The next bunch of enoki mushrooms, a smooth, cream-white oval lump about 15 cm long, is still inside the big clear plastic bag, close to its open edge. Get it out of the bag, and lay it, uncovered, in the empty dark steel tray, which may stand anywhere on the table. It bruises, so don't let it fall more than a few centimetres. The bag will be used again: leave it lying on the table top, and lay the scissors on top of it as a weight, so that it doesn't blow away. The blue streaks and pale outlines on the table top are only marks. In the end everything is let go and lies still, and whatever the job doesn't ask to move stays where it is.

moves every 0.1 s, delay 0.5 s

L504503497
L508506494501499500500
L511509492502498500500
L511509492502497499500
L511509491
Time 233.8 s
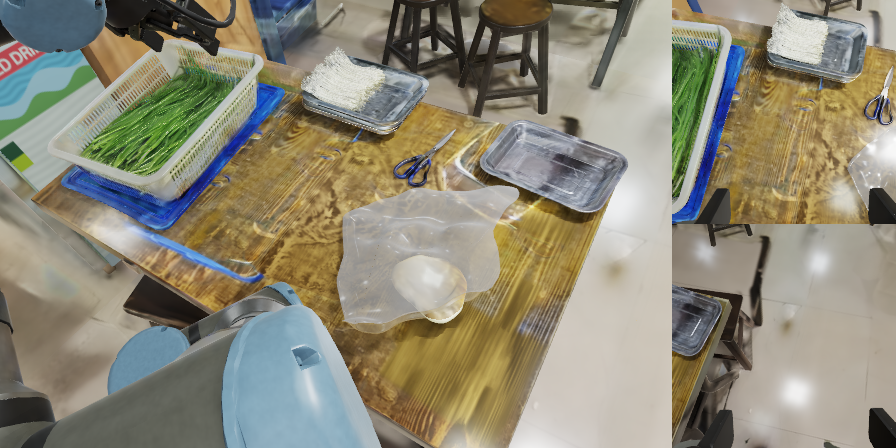C552 R641583334515588546595500469088 L437584403516587546595500467088

L511508491501498499500
L511508491501498500500
L511508492502498500500
L507506495
L507506495501499500500
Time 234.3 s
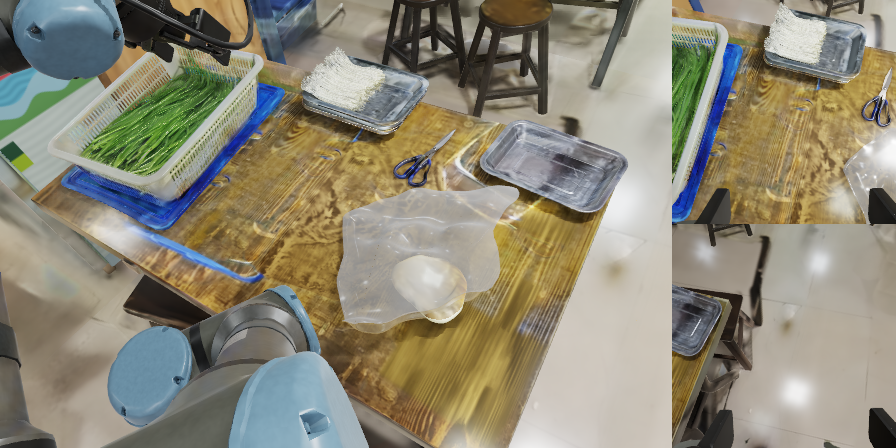C552 R641583334515588546595500469088 L441587400516586548595500470088

L508506494501498500500
L511509491
L511509491502498499500
L511509492502498499500
L511508492502497499500
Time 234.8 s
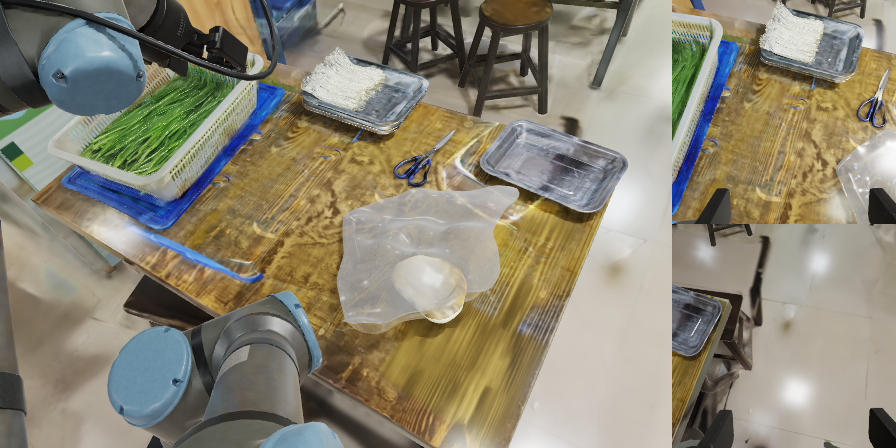C552 R641583334515588546595500469088 L445590396515585550596500472088

L510508492
L510508491501498500500
L507505494
L508506494501498500500
L508506494
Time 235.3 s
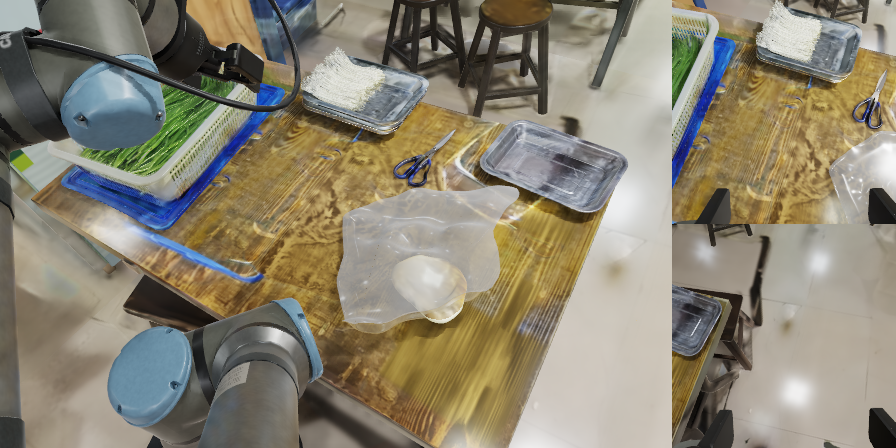C552 R641583334515588546595500469088 L450594393514584553597499475088

L511509492502498500500
L511508492
L511509491502498499500
L511508491501498499500
L510509492502497499500
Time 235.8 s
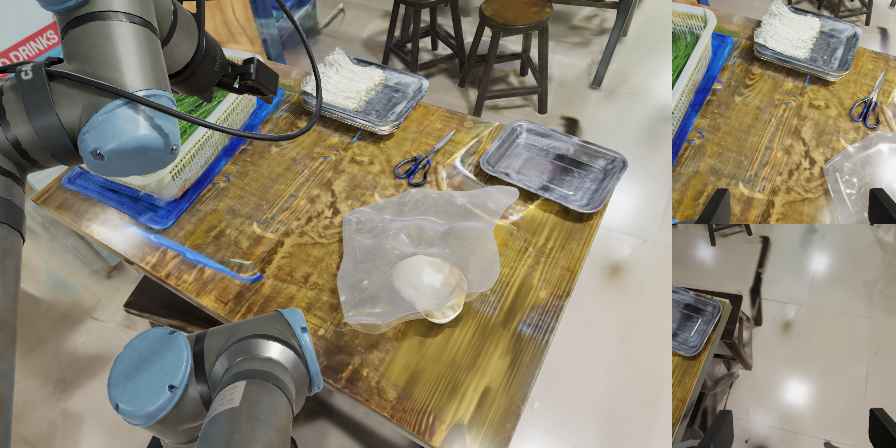C552 R641583334515588546595500469088 L453597390513583554597500478088

L511509492
L507506495
L508505494501499500500
L508506494501498500500
L511509491501498500500
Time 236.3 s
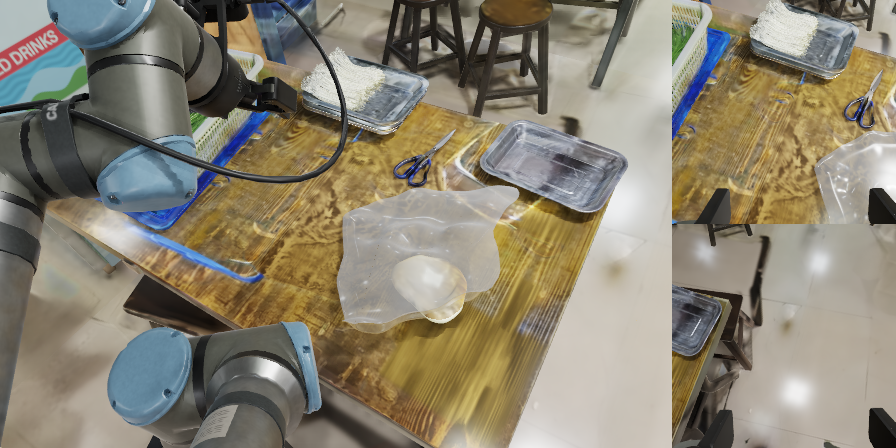C552 R641583334515588546595500469088 L458601386512582556598499481088

L510508492501498499500
L511509492502498499500
L511509492502498499500
L511509491502498500500
L511509492
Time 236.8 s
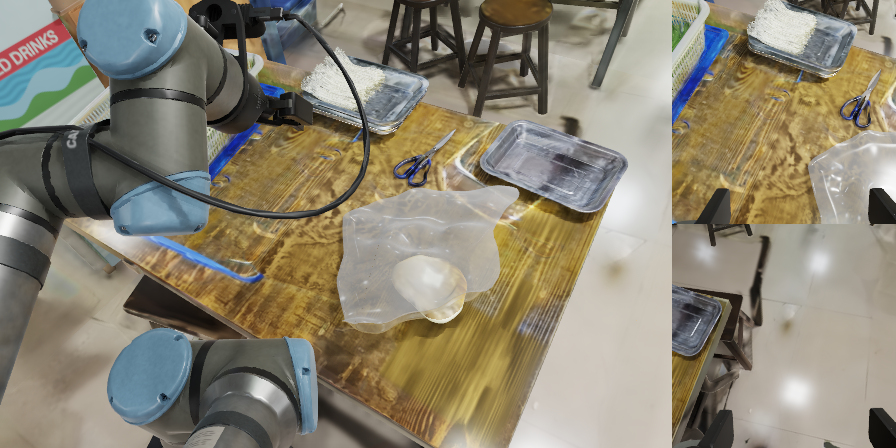C552 R641583334515588546595500469088 L463605382510581558599499484088

L507506495
L507506495500498500500
L508507494501497499500
L511509491502497499500
L511509492
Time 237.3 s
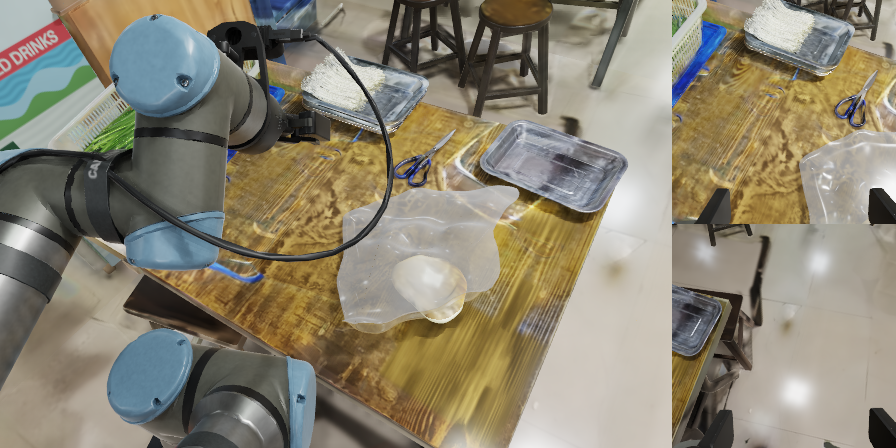C552 R641583334515588546595500469088 L467609378509579561599499487088

L511509492501498500500
L511510492
L511509491501498500500
L511509492502498500500
L507506495
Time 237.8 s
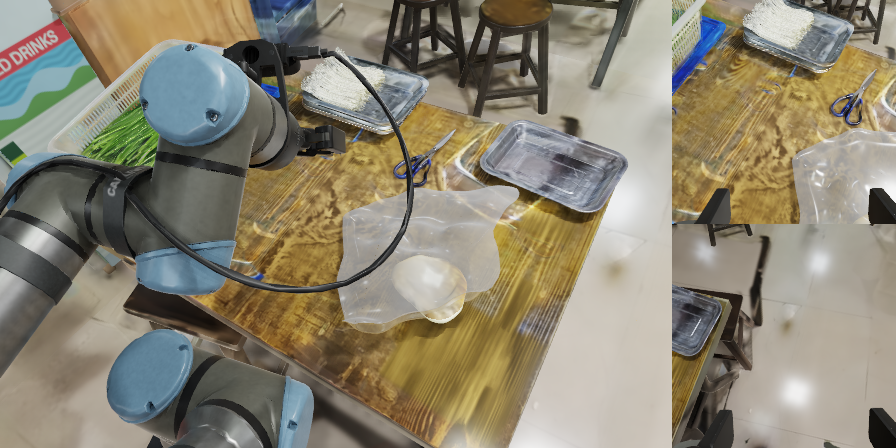C552 R641583334515588546595500469088 L471612375508578562599498490088

L507507495
L508507494501499499500
L511509491501498499500
L511509492
L511509492501498500500
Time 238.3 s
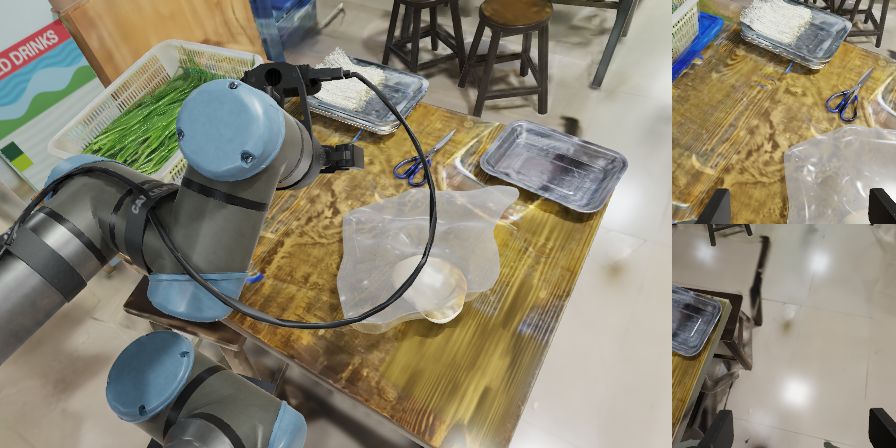C552 R641583334515588546595500469088 L476615372506577564600498492088

L511509492502498500500
L511509491502497500500
L511509491
L507506495
L507506495501499499500
